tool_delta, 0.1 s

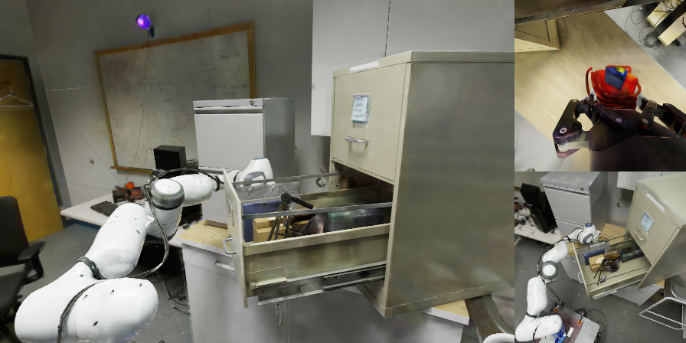R 70 567 1120, 21 98 1, -96 21 -17, 80. Camera 662, -1 25 97, 100 3 0

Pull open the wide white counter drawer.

R503502464500501502500
